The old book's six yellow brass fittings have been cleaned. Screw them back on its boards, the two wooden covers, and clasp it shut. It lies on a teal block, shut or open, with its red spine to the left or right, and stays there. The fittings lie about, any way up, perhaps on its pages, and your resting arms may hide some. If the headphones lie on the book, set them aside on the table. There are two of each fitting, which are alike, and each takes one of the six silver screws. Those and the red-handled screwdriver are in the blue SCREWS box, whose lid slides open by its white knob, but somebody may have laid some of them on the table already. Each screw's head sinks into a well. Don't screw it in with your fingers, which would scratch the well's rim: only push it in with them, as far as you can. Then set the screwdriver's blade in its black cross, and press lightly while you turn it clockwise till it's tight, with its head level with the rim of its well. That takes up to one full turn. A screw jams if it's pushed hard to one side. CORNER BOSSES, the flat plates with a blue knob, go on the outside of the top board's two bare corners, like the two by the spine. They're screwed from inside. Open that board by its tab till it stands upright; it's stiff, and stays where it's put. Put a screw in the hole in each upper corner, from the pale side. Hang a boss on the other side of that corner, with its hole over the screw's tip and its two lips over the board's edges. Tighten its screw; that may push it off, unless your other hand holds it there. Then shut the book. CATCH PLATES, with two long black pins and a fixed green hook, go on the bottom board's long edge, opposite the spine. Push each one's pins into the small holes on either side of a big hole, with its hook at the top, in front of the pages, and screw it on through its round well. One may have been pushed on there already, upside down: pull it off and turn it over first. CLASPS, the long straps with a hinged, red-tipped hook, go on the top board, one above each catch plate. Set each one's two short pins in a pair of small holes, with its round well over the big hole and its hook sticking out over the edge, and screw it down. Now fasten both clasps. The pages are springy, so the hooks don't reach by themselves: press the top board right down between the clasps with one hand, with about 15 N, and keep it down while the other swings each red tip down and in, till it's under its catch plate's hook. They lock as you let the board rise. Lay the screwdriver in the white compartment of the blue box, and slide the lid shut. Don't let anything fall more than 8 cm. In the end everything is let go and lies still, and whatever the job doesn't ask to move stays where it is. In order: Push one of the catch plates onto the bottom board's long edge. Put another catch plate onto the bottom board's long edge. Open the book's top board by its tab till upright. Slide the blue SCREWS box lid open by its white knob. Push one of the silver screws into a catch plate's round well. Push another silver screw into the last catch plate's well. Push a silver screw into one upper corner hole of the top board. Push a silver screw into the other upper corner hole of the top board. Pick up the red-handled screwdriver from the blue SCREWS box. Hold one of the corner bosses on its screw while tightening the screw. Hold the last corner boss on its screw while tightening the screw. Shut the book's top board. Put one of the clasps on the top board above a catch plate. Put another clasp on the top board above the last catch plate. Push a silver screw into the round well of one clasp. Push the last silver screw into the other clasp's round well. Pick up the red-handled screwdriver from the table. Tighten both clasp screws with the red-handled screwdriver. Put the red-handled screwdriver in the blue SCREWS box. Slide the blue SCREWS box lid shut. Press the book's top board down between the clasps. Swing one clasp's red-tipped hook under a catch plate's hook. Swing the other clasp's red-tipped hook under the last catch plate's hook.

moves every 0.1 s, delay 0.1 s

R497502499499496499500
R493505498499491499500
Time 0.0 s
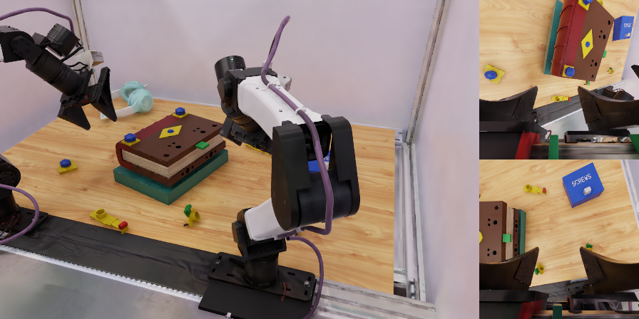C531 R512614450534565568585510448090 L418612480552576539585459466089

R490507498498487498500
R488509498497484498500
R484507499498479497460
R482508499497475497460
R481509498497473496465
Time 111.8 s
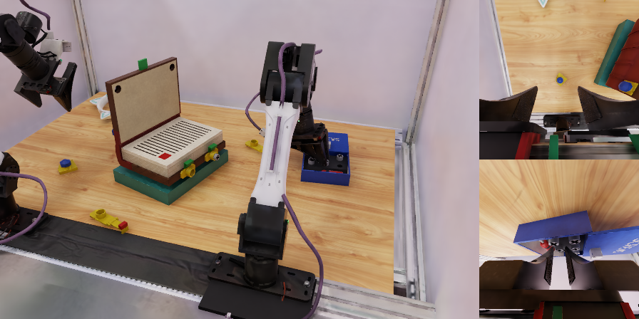C531 R557648491523597492542498591025 L381612504518582555595500468089

hold
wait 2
R499500500500500500475
R499500500500500500475
R500500500500500500484
R500500500500500500485
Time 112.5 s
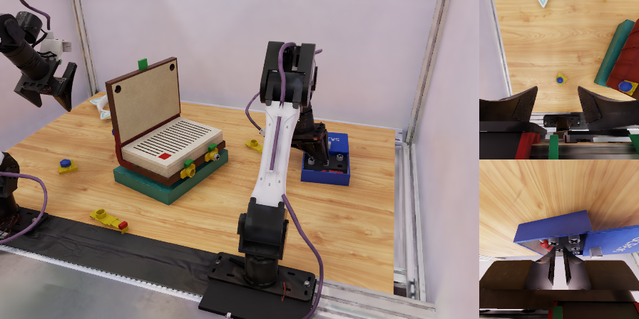C531 R557648491523597492542498591016 L381612504518582555595500468089

R499500500500500500485
R500488501
R500476502
R500468502
R500464502
R494468490503501508490
R488473478504503516490
R482478471506504523490
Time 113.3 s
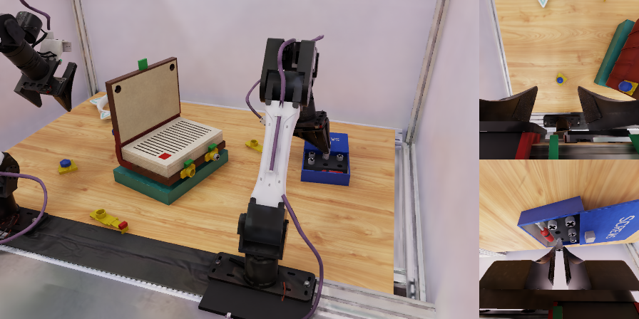C531 R556639491521598494542497591016 L381612504518582555595500468089

R477483468507504526490
R471491475508504527490
R465496481509503528490
R461500486510503528490
R458502486510503528490
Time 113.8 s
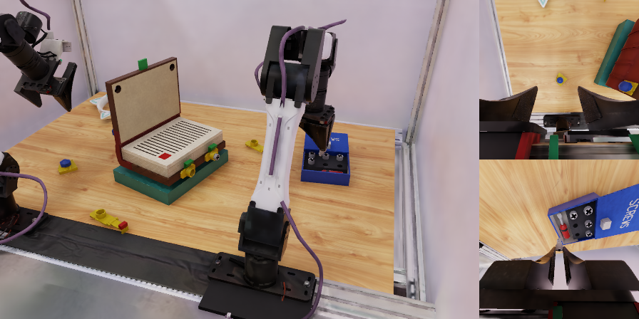C531 R549631479491600505550500587016 L381612504518582555595500468089

R455503488511504528490
R453503491512505528490
R451504494513505529490
R450505496513505529490
R448506498512505528490
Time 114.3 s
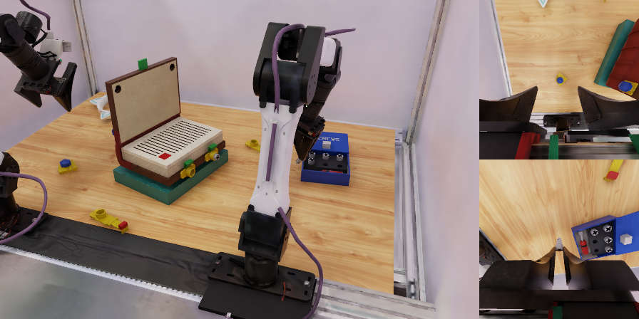C531 R536631471466593515552506585016 L381612504518582555595500468089

R447506500512505527490
R455504504510504523490
R454504504510504523490
R452504505511504524490
R458504503508504521490
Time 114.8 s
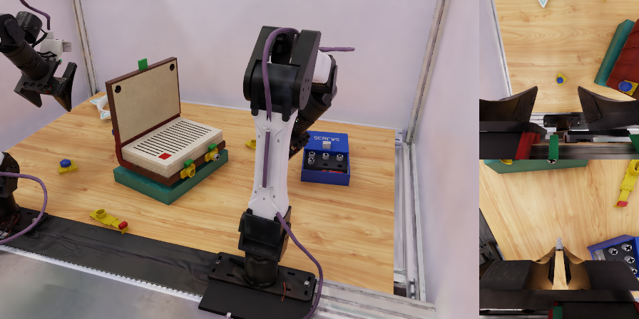C531 R521634466446580526555510583016 L381612504518582555595500468089

R455502504509503522490
R454500506510504523490
R458502504509503521490
R455500503509503523490
R454498505510503524490
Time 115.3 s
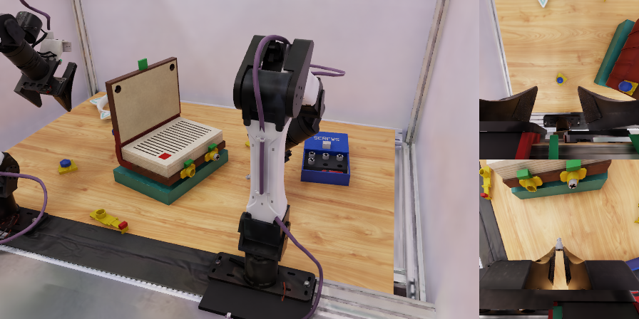C531 R507638462433565535556515581016 L381612504518582555595500468089

R459498505509502522490
R456496504509502523490
R457492507510502523490
R460493505509501522490
R463490505509501521490
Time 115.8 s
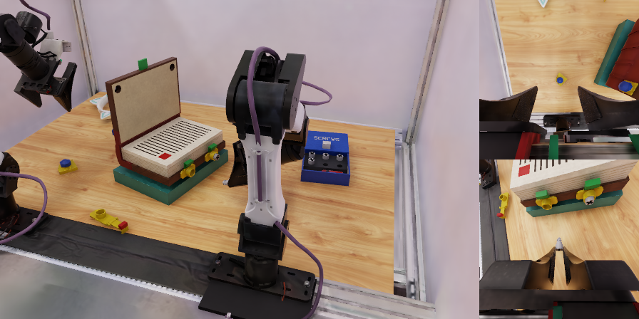C531 R493641458423548543557521579016 L381612504518582555595500468089

R469488509508501519490
R471489506507500517490
R474487506507499515490
R478487507507498513490
R483489506506498510490
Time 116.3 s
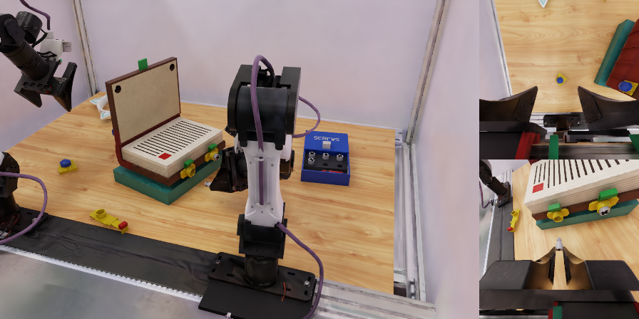C531 R483642458418531549557525578016 L381612504518582555595500468089

R486491507504498507490
R488491508504498505490
R489494509503498503490
R490498510502499502490
R491500509
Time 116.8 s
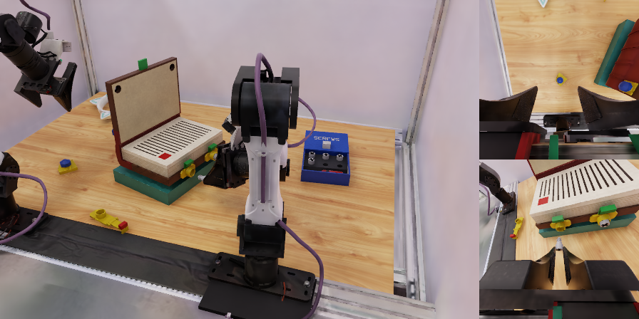C531 R480639460417524550555524580016 L381612504518582555595500468089

R493500508
R495500507
R497501506
R497501505
R497501504
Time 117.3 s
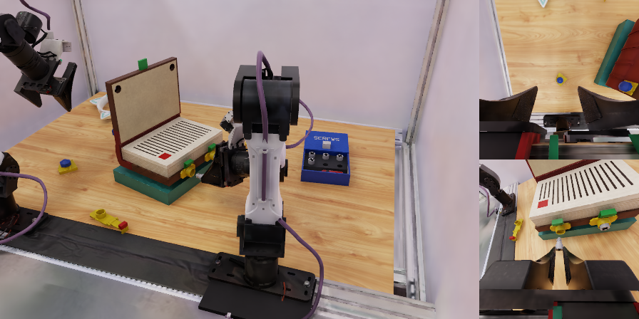C531 R479639461417524550555524580016 L381612504518582555595500468089

R497501504
R497501504
R498499504
R499497504
R500497503
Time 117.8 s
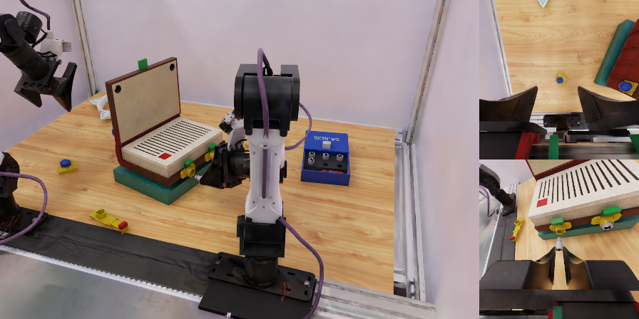C531 R478640461417524550555526580016 L381612504518582555595500468089

R500497503
R500498502
hold
hold
hold
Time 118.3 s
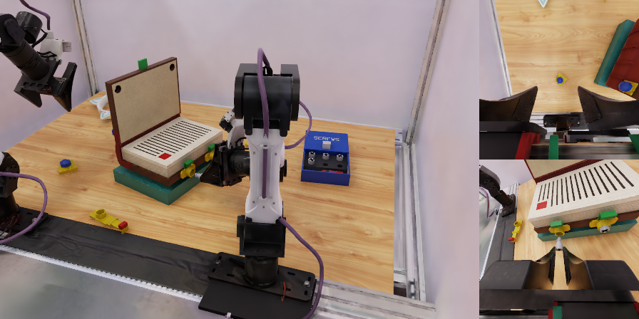C531 R478639462417523550555524580016 L381612504518582555595500468089

hold
R499500501
R497499503500501500490
R496500504
R496501504
R496500507501502500490
R495498508
R496496508
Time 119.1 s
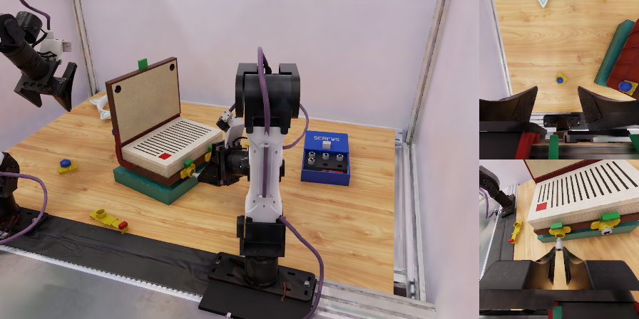C531 R476639463417524550555525580016 L381612504518582555595500468089

R496496508
R496497508
R495500506
R494502504500501501490
R497502503
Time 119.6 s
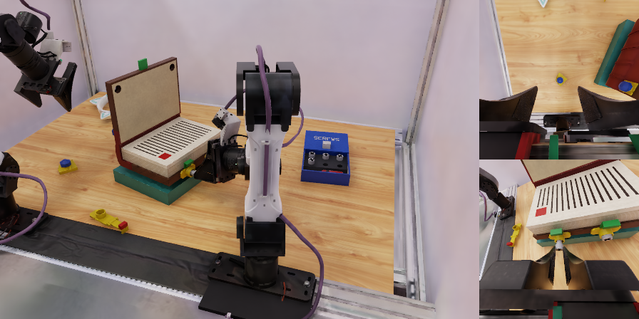C531 R474639465417523550555524580016 L381612504518582555595500468089

R499501502
R500499502
hold
hold
hold
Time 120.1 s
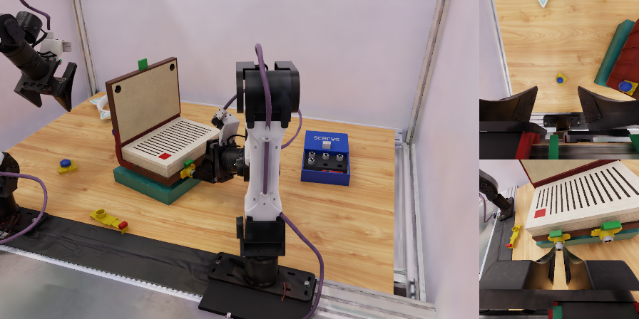C531 R473639466417523551556524580016 L381612504518582555595500468089

hold
R500502499
R500502498
R500502498
R500502498
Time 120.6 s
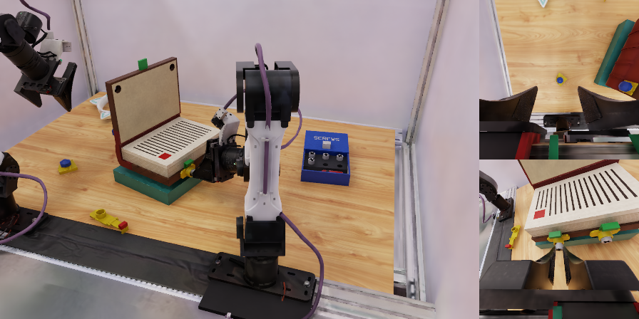C531 R473639466417522552556524580016 L381612504518582555595500468089

R500502498
R500502498
R500502498
R500502498
R501501498
hold
R500500499
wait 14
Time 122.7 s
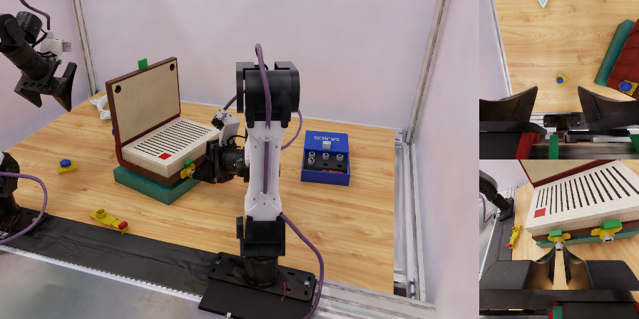C531 R473639466417523551556524579016 L381612504518582555595500468089

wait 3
R500500500
R499500501
hold
R498500501
R498500502
R498500502
R498500503
R498500504
R498500504
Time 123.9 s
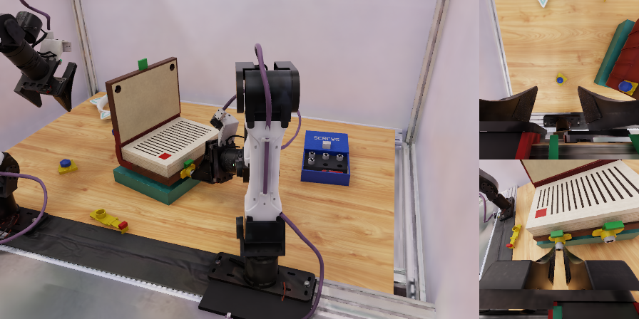C531 R473639465417523551555524580016 L381612504518582555595500468089

R498500505
R498500505
R497500506
R497500506
R496500507
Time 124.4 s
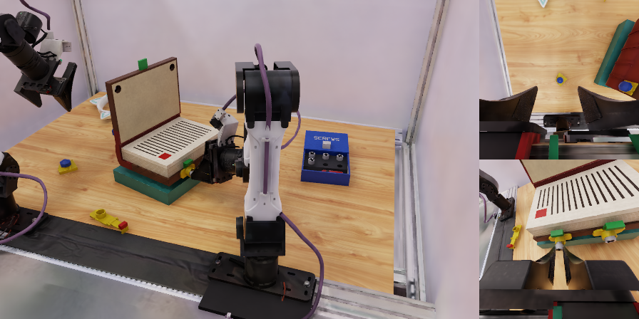C531 R473639465417523551556525579016 L381612504518582555595500468089

R495499507
R495499507
R495498507
R495498506
R495498506
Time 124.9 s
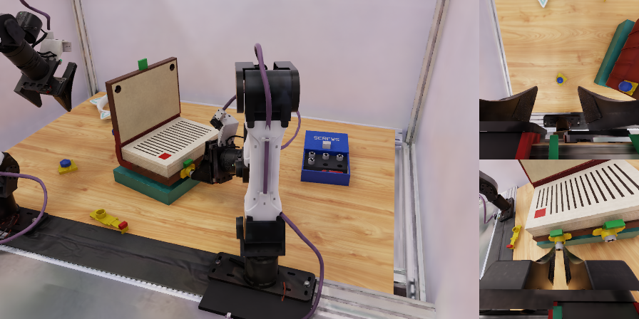C531 R473639466417523551556526579016 L381612504518582555595500468089

R495498506
R495498506
R495498506
R495498506
R500501500501499499490
R504503495500499499490
R505504493
R508504491
R509504488
R508504489
R503502494
R498501499
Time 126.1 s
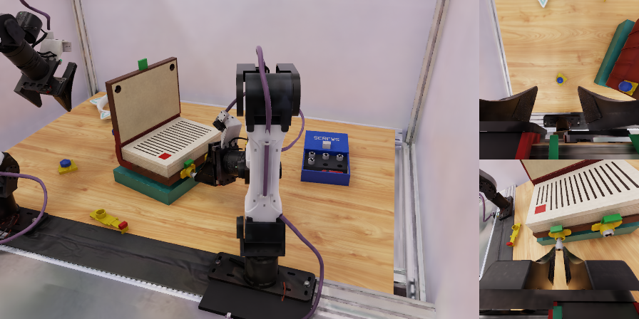C531 R475640464418524552557525578016 L381612504518582555595500468089

R496500502
R495500503
R495499506500498501490
R494498508
R494498508
R495497506
